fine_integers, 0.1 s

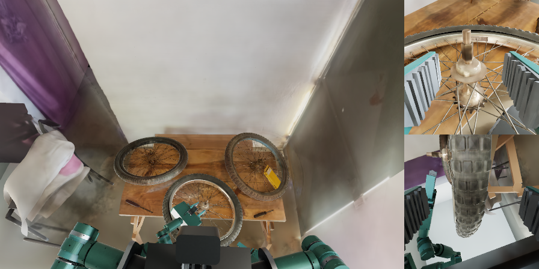R 115 -213 101, 60 79 -16, -34 7 -94, 74. L 303 11 192, 58 -58 -57, -72 -70 -2, 49. Camera -91 -12 1548, 55 2 -83, 4 -100 0
11471,-21312,10078,-15401,8056,-2432,7386,30301,1103,19245,23111,-9938,12209,4915

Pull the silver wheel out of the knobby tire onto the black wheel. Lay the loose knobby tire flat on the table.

11153,-21277,10080,-15370,8080,-2428,7219,30223,1118,19026,23074,-9948,12261,4822
